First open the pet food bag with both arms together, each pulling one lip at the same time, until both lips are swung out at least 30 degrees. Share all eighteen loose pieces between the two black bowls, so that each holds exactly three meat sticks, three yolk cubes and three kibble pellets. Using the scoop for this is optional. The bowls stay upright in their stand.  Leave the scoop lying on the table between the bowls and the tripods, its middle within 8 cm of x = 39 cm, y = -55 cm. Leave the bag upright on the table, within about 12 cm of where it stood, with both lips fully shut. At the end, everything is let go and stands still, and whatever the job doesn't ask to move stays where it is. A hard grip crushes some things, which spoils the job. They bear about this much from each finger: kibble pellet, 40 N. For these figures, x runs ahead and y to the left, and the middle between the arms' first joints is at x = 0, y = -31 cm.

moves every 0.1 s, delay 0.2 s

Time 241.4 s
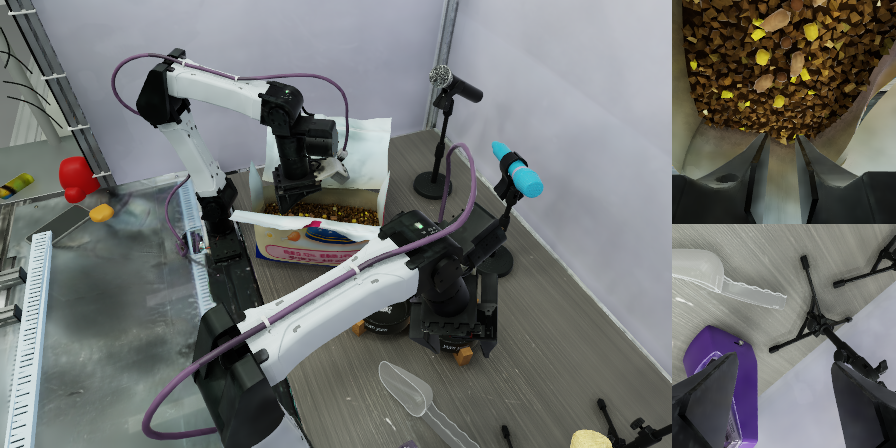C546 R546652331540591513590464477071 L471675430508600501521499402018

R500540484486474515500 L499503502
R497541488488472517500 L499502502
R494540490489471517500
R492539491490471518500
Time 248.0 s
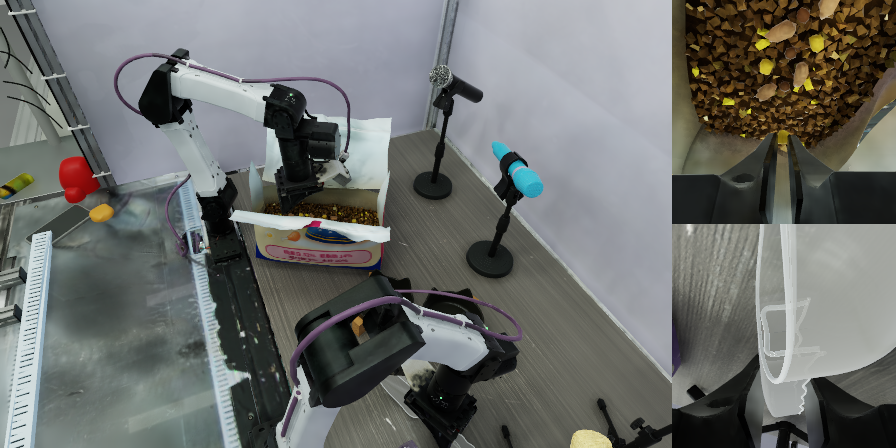C546 R546707315487598488568517571028 L472676431507600502524501403007

R505472502
R504474502
R504474501
R504475502
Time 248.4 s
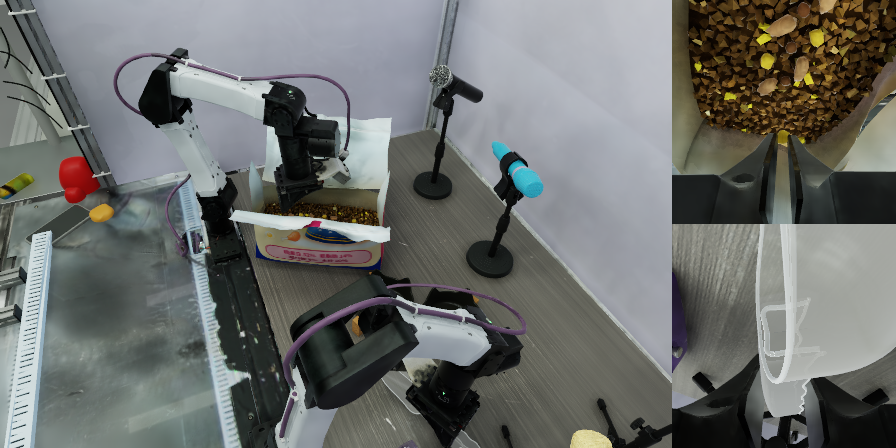C546 R547703316487598488568517571028 L471675431506600502524501403007

R505478502501500497490
R505480502501500497490
R505482501501501497490
R505483502501500497490
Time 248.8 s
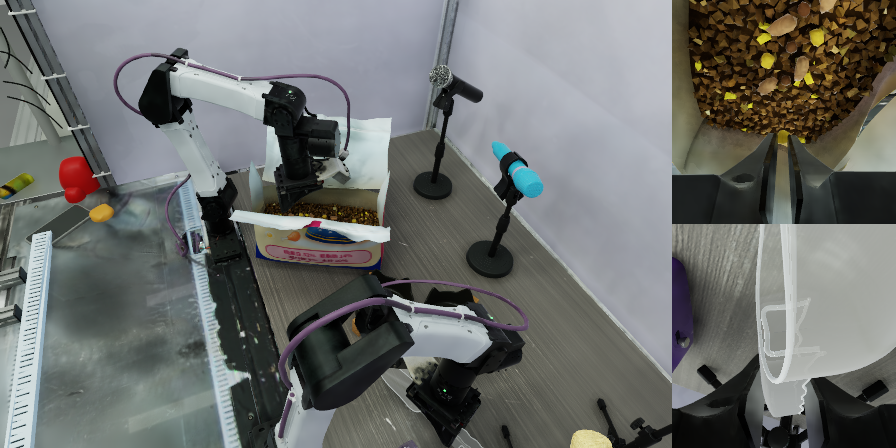C546 R547701316487598488568518571028 L471675431506600502524501403007

R506483502501500497490
R506483503502500496490
R505485502501500497490
R502490501
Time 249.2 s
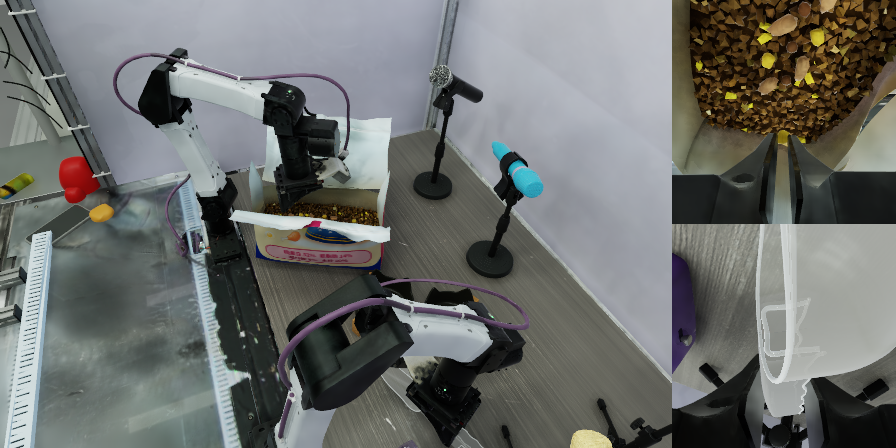C546 R547700316487598488568518571028 L471675431507600502524501403007

R500497500
hold
R499502499
R500502500
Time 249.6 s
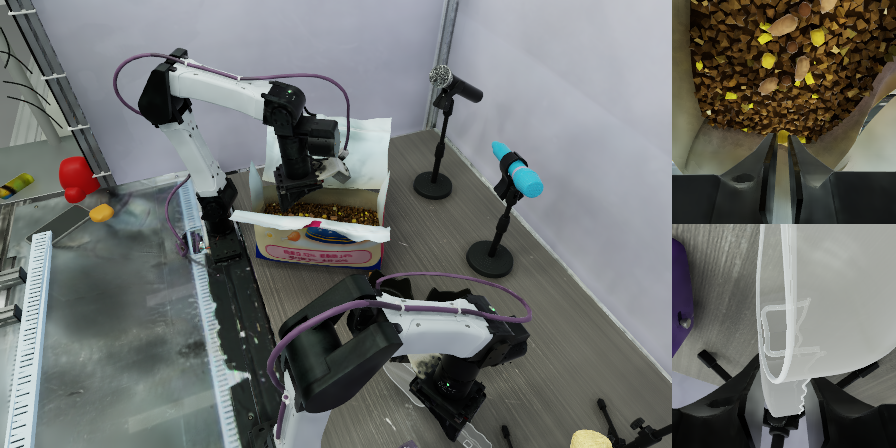C546 R548696316490599489568515572028 L471675431507600502524501403007

R500502500
R500502500
R500502500
R500502500
R500502500
R500502500
R500502500
R490489508504508501490 L503488499499504496494
R479476515507515503490 L506476498498508491494
R469462522510521504490 L509465498497512487494
R463452528513525504490 L509462498496515486494
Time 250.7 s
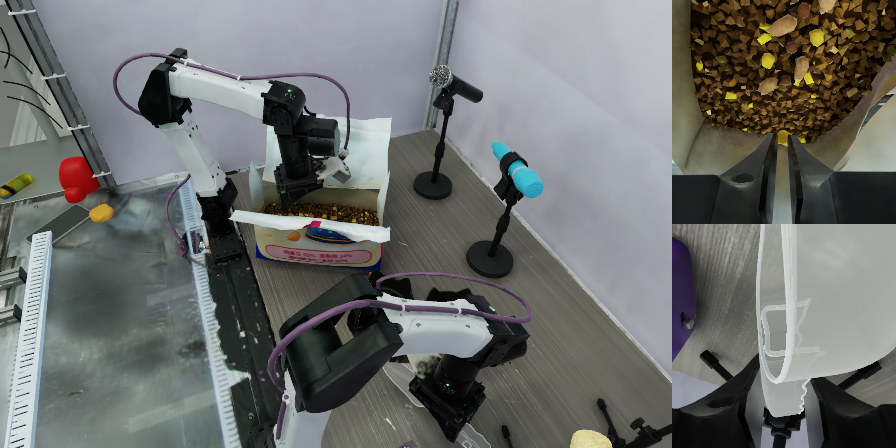C546 R547696316488599489569516570028 L472674431508600502523500403007

R457449531515527505490 L507463497497517487494
R454451530515528507490 L506466496497518488494
R452453530515529509490 L506466495497519488494
R451454531515529510490 L507465494496519488494
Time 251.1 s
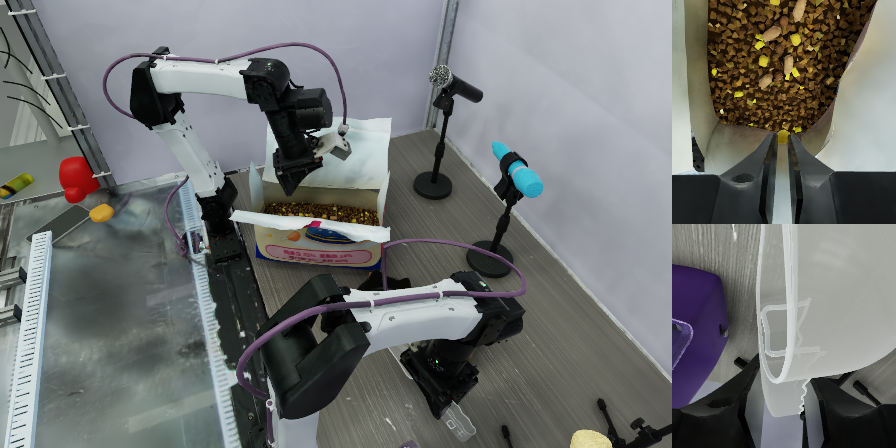C546 R540683322487599501582510557028 L476661431525597498513495401007

R451454532515529510490 L508464494496519487494
R451455533515529510490 L509464493496519487494
R450456534516529510490 L509465494496519487494
R450458534516529510490 L510464493495519486494
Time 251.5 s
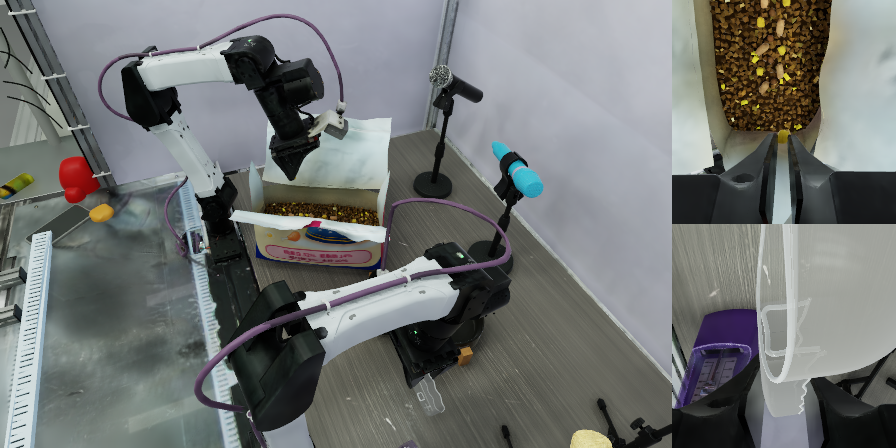C546 R530671329484598516593509536028 L478650430538592492497492400007

R452460534516529511490 L510464492495519486494
R454462534517528512490 L511463491495519485494
R458466532517527515490 L510464489496520485494
R461469531518525518490 L510465488496520485494
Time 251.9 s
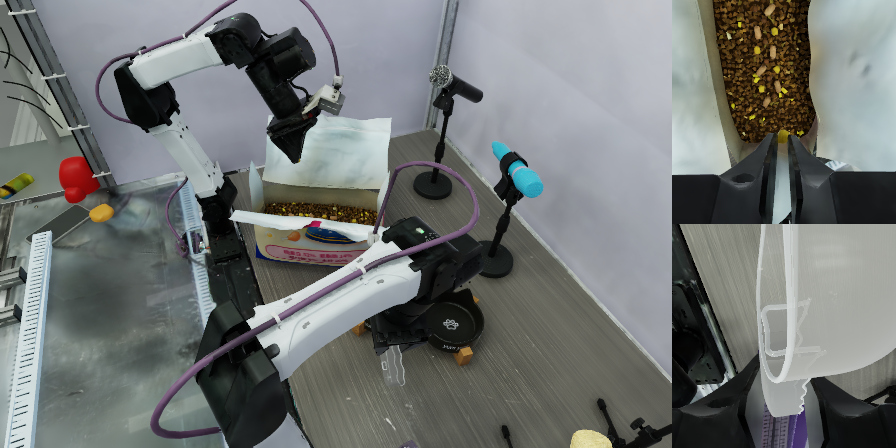C546 R517659337485594530598511515028 L481638430549585483483491402007

R464471531518524520490 L510468484496520486494
R464471532519522520490 L510470481496520486494
R465471532519520519490 L508473470496516491494
R466472532519519518490 L507474462497512494494
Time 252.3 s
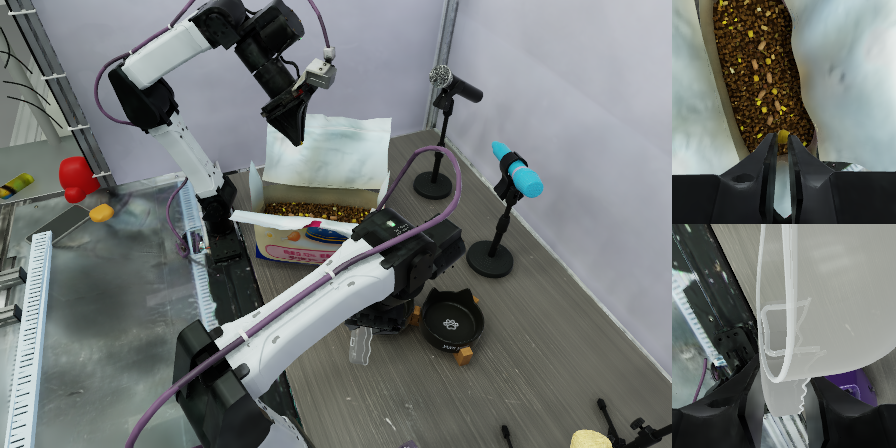C546 R508653343481588544597524493028 L483627428559576473468492406007

R473478528517515515490 L506479462498508497494
R473481529517515516490 L505489476498503500494
R471482530517516517490 L506499491
R468480533519517519490 L505502498499497501494
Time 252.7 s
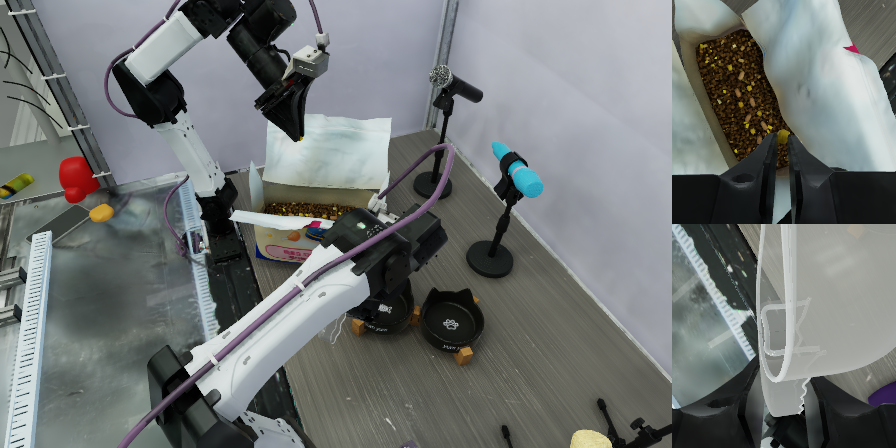C546 R499646348480579558590538480028 L484618419560571463454493412007

R467476535520518519490 L506501497
R468474536521519519490 L507501497
R470474537521520520490 L506501496
R471474537521520520490 L506501496
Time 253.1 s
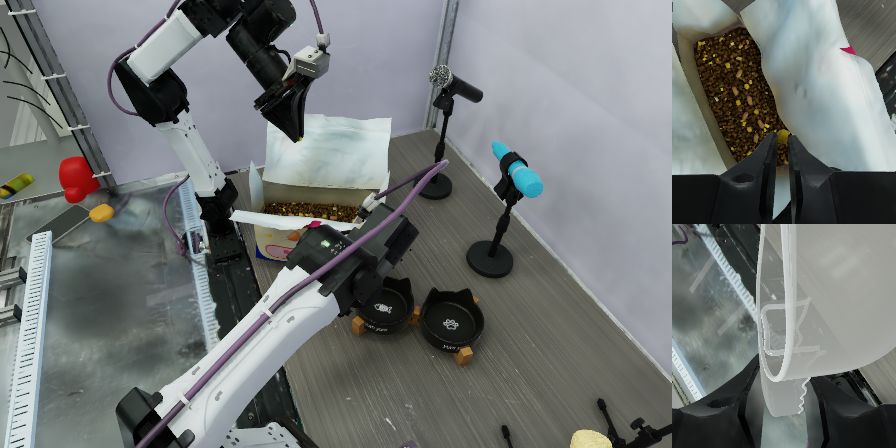C546 R490642353480569569580552471028 L484618418560572465456493410007

R475473537520522519490 L506501496
R478472538520523518490 L506501496
R480471539520524518490 L505501497
R482470539520525519490 L503501498
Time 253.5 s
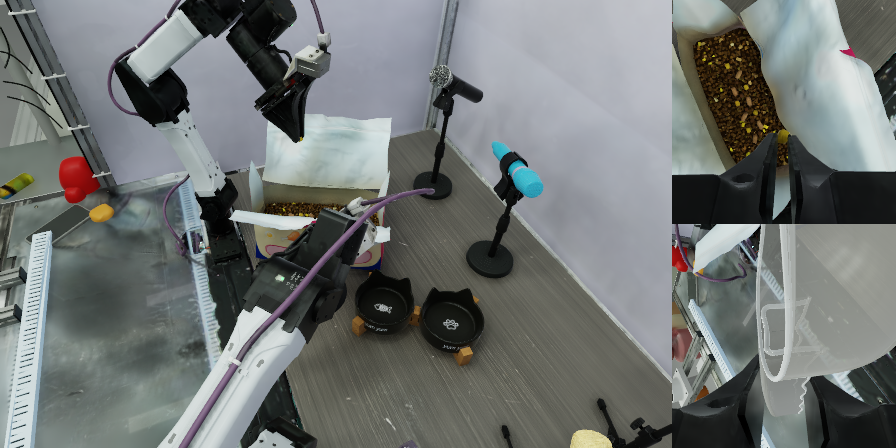C546 R478639359481556581565569468028 L484618418560572465457492410007

R484468539521527519490
R486466539522528519490
R487465538523529520490
R492466539524530520490
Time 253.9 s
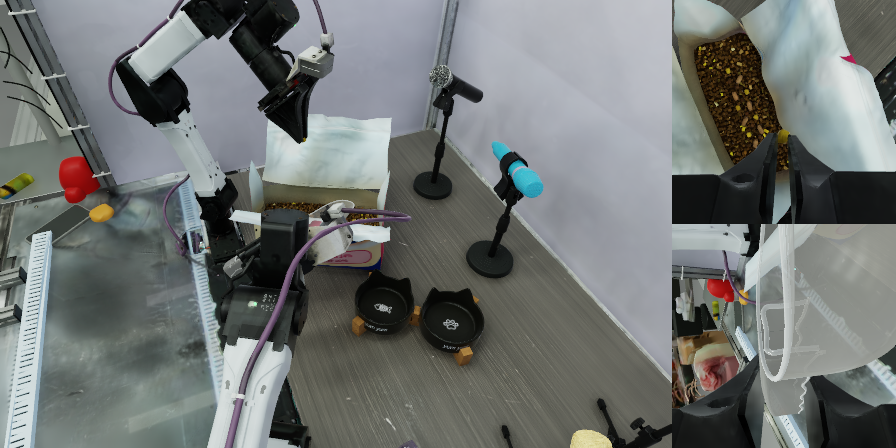C546 R467635366486545588549580467028 L485618418561571465457492410007

R495467539524530521490
R499470545523529520490
R499472549521526519490
R504477553518520515490
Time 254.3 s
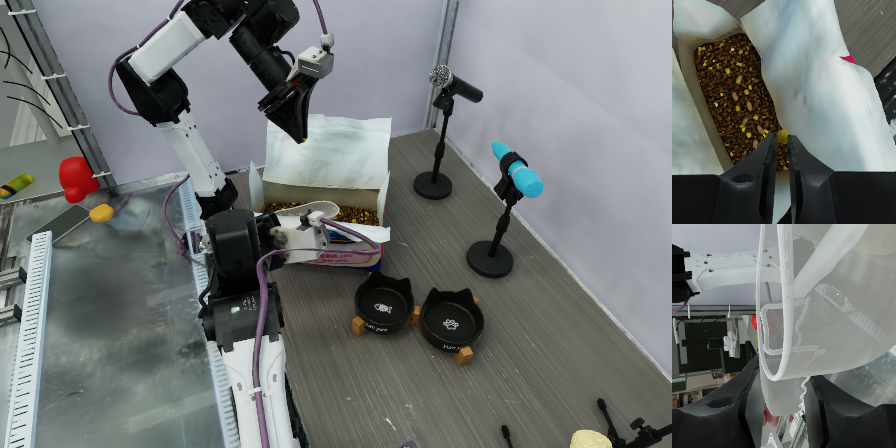C546 R460631374499533595532590469028 L485618418560571465457492410007

R507482553516513512490
R509483549514508509490
R508477536515505508490
R503475530515501507490
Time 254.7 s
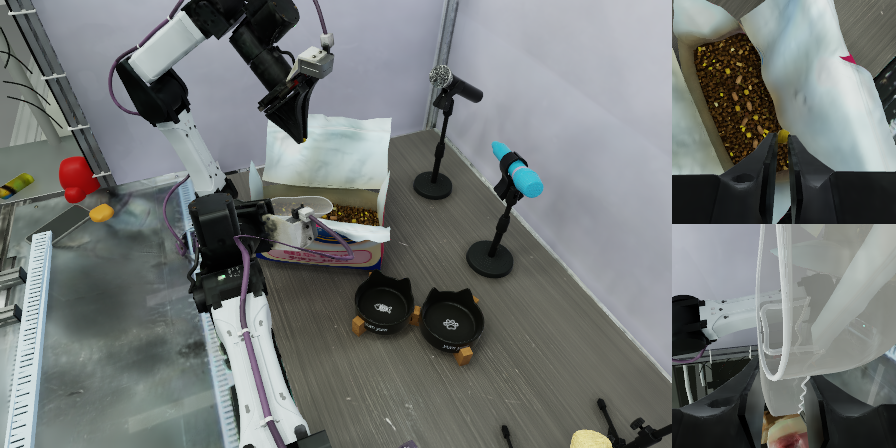C546 R459634389513529595520593469028 L485618418560571465457492410007

R500473526515499506490
R499474525514498506490
R500475523512498505490
R498473520512498505490
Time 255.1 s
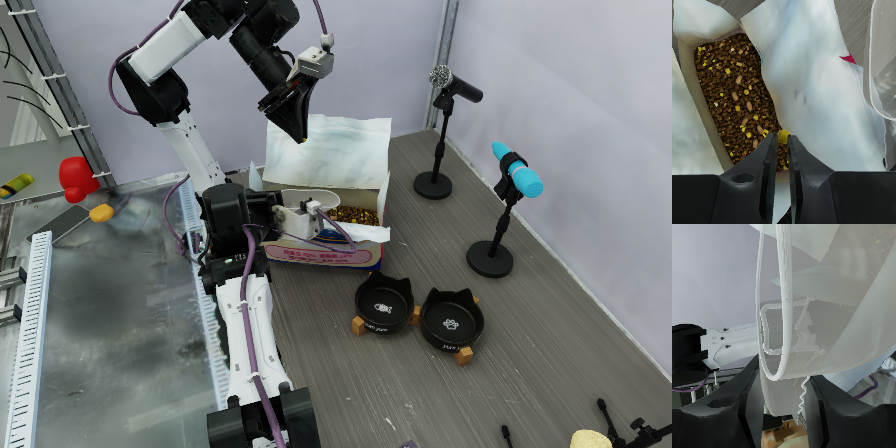C546 R462637398516528595516594470028 L485618418560571465457492410007

R497469517513498504490
R497468516514498504490
R498469515513498504490
R499469515513498503490
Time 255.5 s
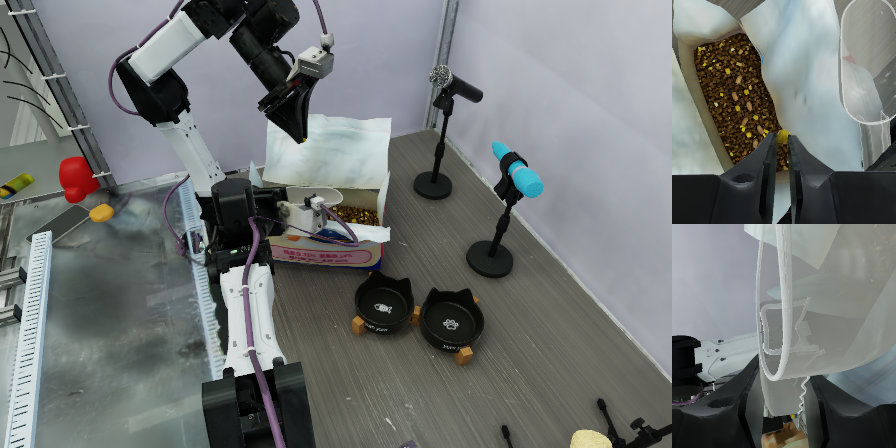C546 R463639402516529595515594469028 L485618418560571465457492410007

R498469514513498503490
R497469512513498503490
R496469509512498503490
R497468507512498503490
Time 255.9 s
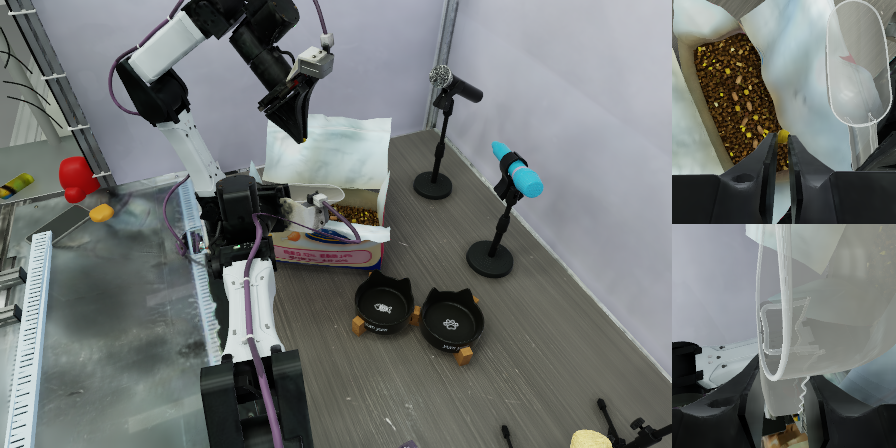C546 R464639405516528595514594470028 L485618418560571465457492410007

R497467506512499502490
R497469505512499502490
R497469505512499502490
R498471505511499502490
